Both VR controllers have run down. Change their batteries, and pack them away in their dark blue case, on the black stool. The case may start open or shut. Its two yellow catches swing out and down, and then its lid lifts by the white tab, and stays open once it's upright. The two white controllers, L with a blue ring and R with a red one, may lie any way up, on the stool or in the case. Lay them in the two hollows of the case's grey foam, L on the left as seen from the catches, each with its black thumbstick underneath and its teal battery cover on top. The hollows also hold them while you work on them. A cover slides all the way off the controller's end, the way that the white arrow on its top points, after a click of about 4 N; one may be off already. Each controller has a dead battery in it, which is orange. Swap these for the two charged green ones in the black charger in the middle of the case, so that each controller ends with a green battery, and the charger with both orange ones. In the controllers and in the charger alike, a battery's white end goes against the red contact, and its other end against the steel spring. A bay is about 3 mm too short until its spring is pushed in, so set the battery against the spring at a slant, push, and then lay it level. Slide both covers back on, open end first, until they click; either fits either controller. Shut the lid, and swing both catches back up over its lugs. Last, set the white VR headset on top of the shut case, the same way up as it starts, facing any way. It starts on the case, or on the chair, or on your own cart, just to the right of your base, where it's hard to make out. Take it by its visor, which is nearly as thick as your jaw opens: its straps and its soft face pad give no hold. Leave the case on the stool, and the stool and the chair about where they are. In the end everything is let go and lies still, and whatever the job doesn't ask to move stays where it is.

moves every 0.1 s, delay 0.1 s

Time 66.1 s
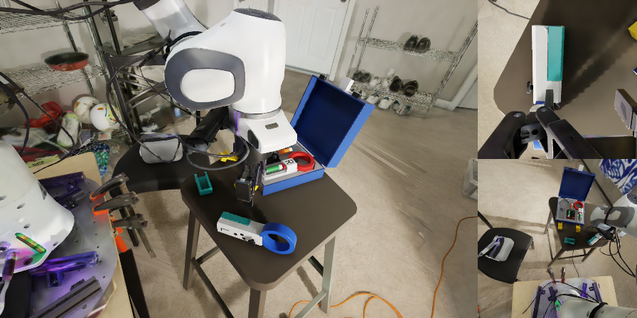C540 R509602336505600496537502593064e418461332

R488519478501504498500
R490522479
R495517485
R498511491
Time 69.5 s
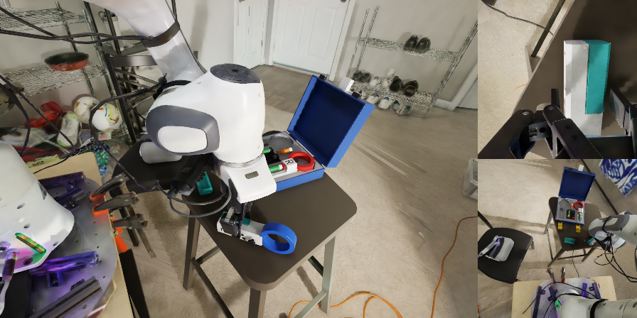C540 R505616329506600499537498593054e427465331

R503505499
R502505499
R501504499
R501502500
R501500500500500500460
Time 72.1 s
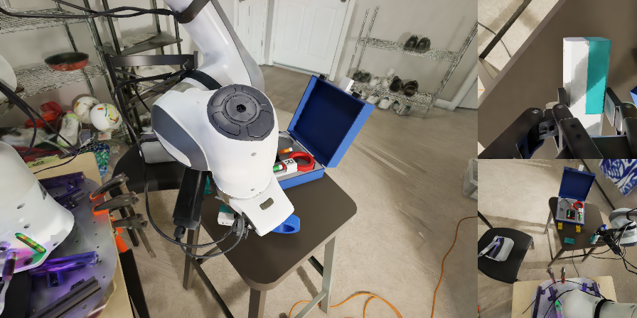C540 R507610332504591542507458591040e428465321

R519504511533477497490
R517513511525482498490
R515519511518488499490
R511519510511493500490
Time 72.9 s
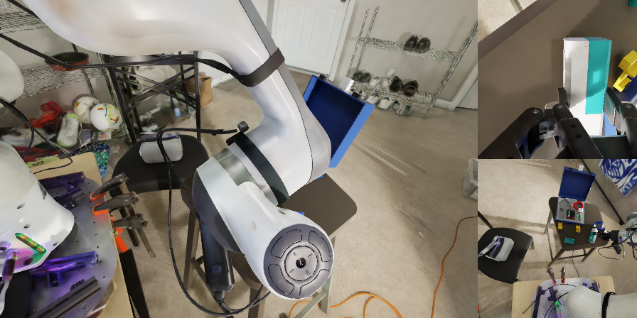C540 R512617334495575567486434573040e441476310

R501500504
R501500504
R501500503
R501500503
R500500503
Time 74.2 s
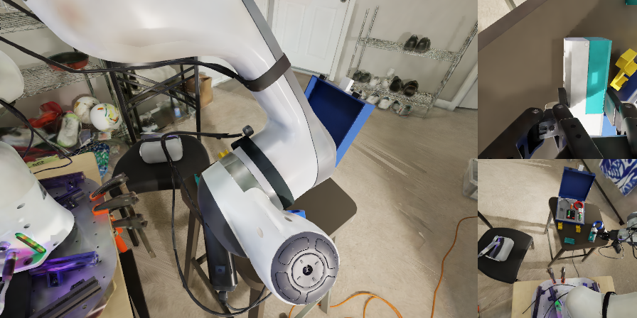C540 R513617335494573568486431571046e442477309

R499500500499501500508
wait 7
R501493493
R501487487
R501481482
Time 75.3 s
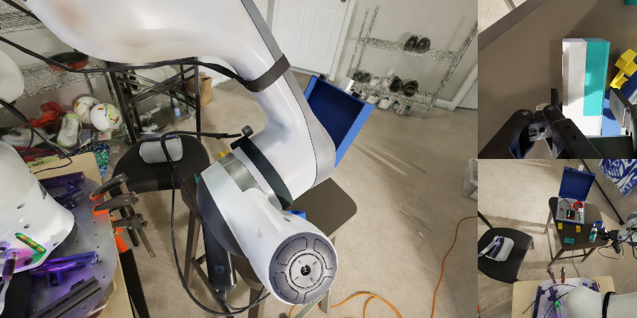C540 R513617335495573568486432572054e442477309

R500477480497500501500
R497476487486499501500
R493476496475499501500
R492477506464499499500
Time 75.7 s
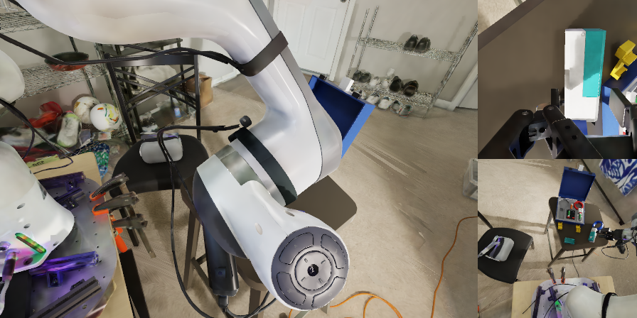C540 R515612330497578562487438578054e437473312

R490477514458499498500
R489479517455500497500
R489481514455501496500
R490487510459501495500
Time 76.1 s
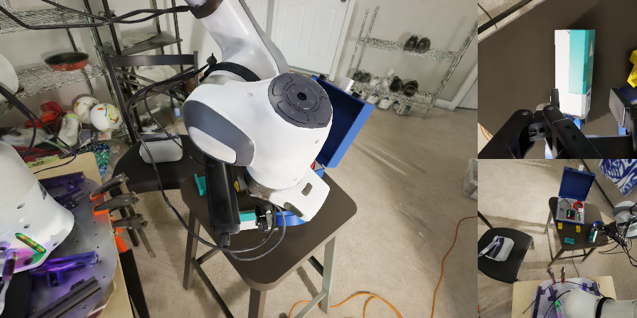C540 R513607335498597522485478596054e428465324

R494492504470501495500
R496496502469502494500
R498501500468502493500
R501501499473502493500
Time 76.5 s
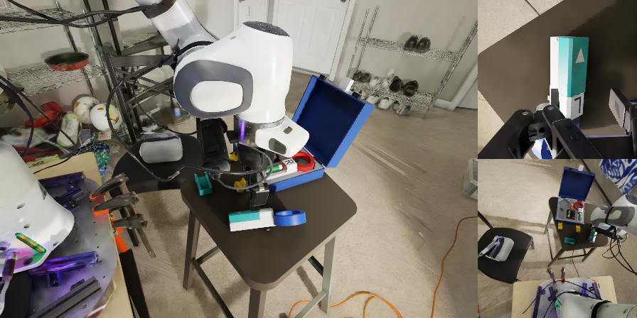C540 R511605339502599489486511598054e423463332

R500503505469502493500
R500507505464502493500
R503510506459502492500
R510513506460502492500
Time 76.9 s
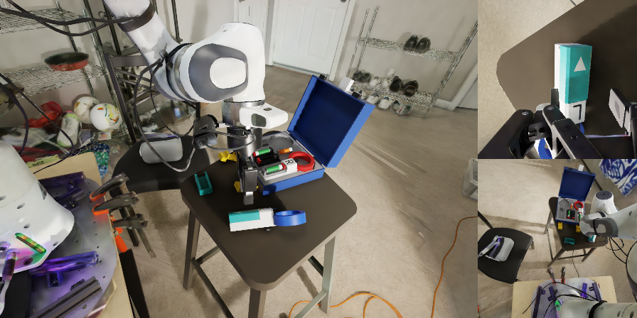C540 R506606342508591459488541590054e424465339

R516515503463502491500
R521516493473501493500
R524516484483501494500
R524510481489501496500
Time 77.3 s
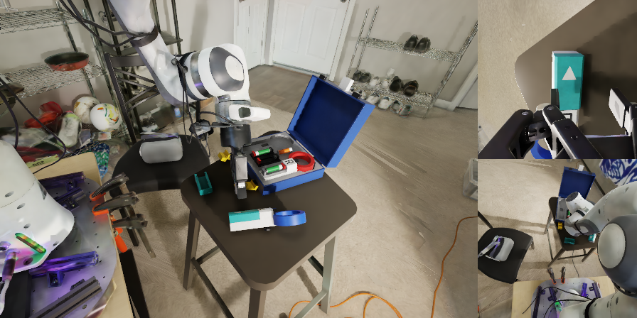C540 R505612346512577437492564576054e430470348

R522502482492500497500
R519496488494499497500
R516494493494499497500
R514494494495499497500
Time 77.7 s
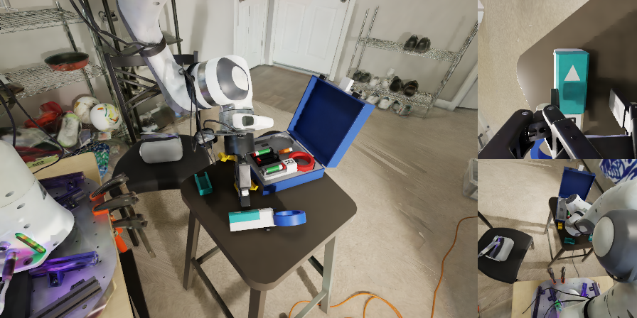C540 R507613343511576435493565575054e433472350

R514495493495499497500
R511497495495499498500
R507499496497500499500
R504501499
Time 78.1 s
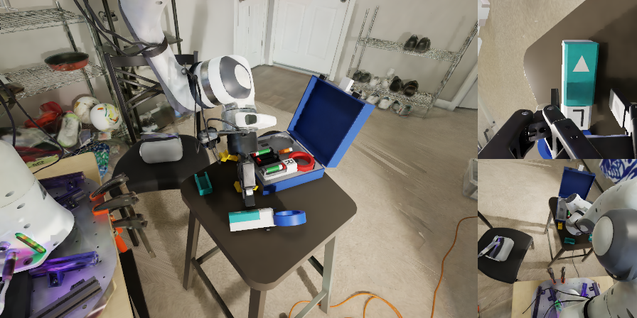C540 R510612341513573433494568573054e433473351

hold
hold
hold
hold
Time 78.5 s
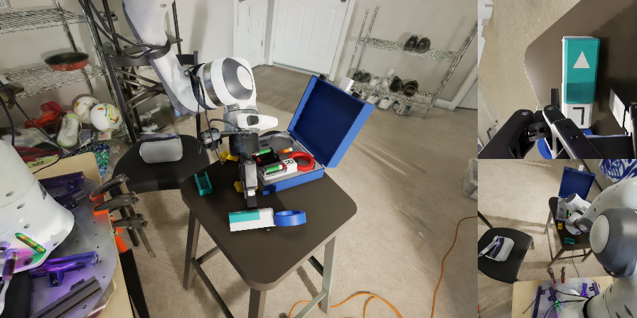C540 R511612341513572432494569572054e434474351

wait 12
R499502496499500500500
R500505493498501499500
R500507491
R501509490
R501511490
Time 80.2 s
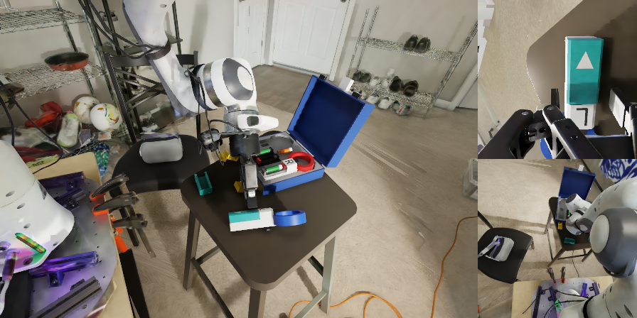C540 R511612340513571431495570572054e434474351

R501512491
R501513492
R502514493
R502513495500500500494
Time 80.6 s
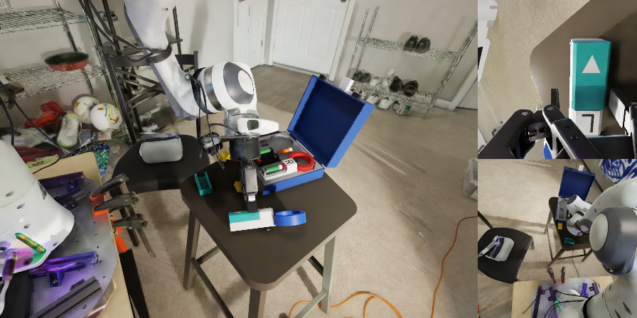C540 R511614337513570430495571570054e435475352

R502511497501500500494
R502510499
R503509500
R503509500
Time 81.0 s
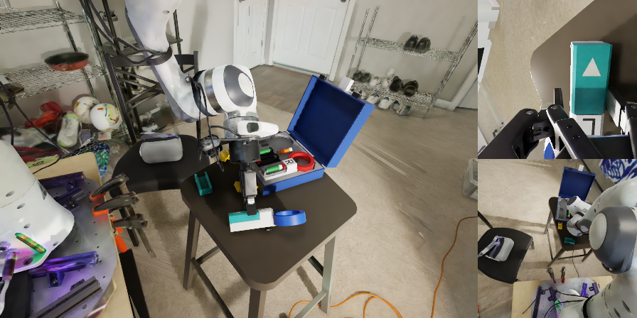C540 R511614337512570430495571570048e436475352

R503509500
R503508500
R503507500
R503504501
R502501501
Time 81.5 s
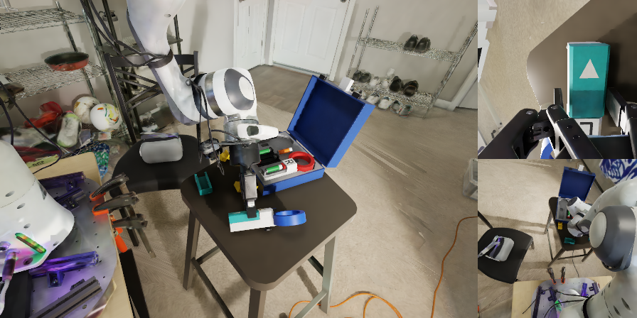C540 R511616336512571430495570571048e437476352

R502500502500500499460
R501499502500500499460
R501499501500500500460
R500499501499500500463
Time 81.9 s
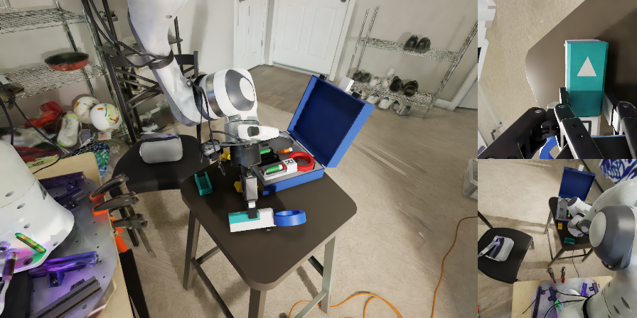C540 R512617336513571431496570571036e437476352

R500499501499500500464
R500499501499500500464
R500499501
R499499500
R499500500
hold
R499481501506498501490
R499462501513496503490
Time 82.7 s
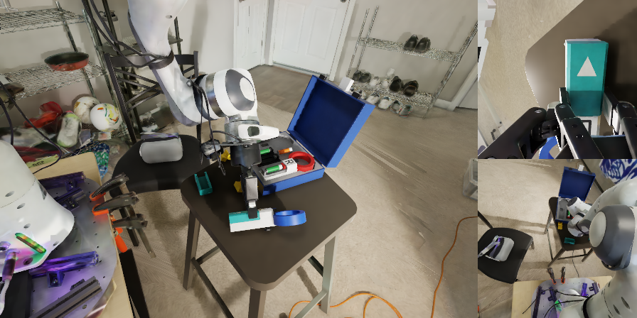C540 R512616337513571431496570571036e435475350

R498444503520494504490
R494431501524493505490
R490437512524492505490
R488449526523491505490
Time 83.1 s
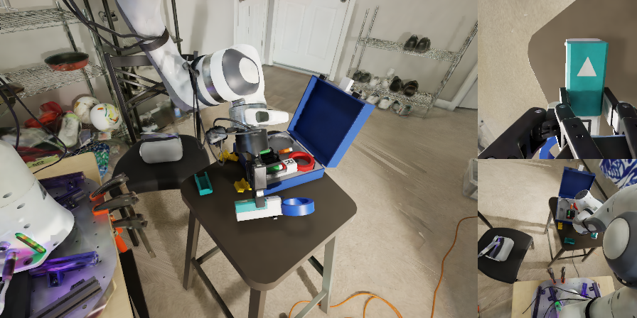C540 R516603338515582445491557582036e428468344

R486466535520491505490
R488482543517492505490
R492492546514493504490
R496496547513493504490
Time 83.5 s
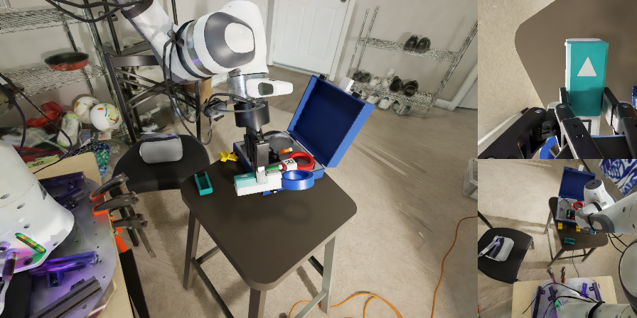C540 R514595350515590459483543589036e420463339

R499497535511494503490
R503496536511494502490
R506496539511494502490
R507497545512494503490
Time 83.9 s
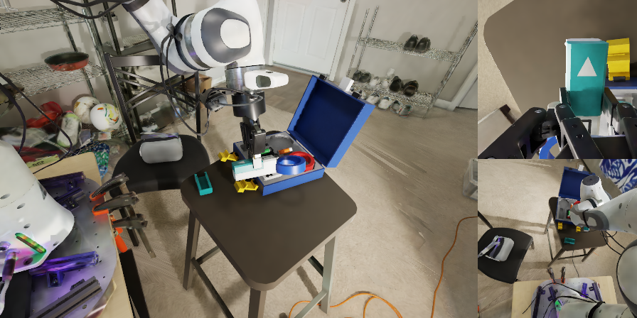C540 R513595362515593468478535591036e420463340

R507498537510495503490
R508498538510495502490
R509499541511494502490
R509498547512494502490
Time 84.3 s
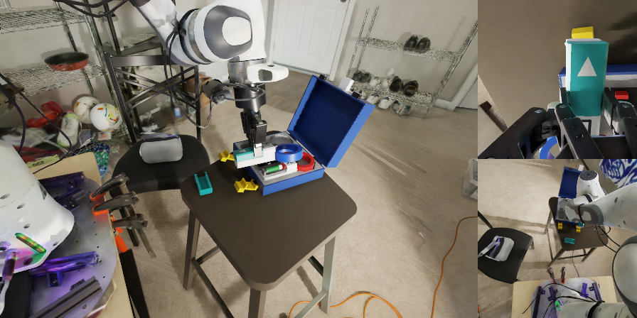C540 R514595374514596476474527593036e421464342

R508498538510494502490
R509498539510494502490
R510498541511494502490
R510497546512494502490
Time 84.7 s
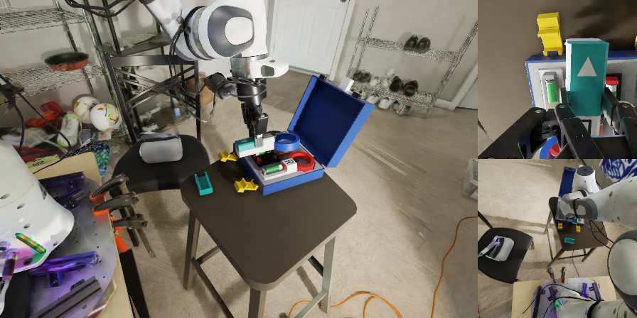C540 R515596386513598484470519593036e424465344

R510497537511495502490
R510497538511495502490
R511498541511494502490
R511498541511494501490
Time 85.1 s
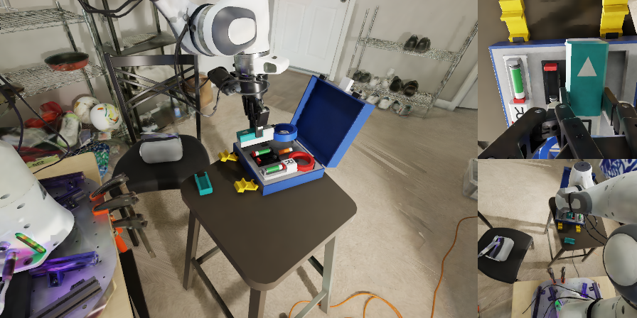C540 R516596398511599493466511593036e427468346

R511505537510495501490
R510511530509496501490
R510511519507496501490
R509513511506497500490
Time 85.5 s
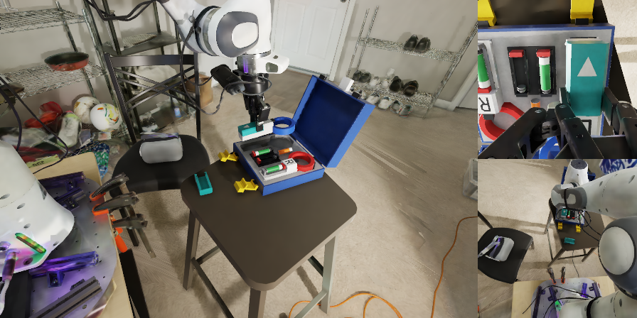C540 R517599407510599499462505593036e430470348

R508513506505498500490
R507511503504498500490
R507508502504498500490
R507505502504498499490
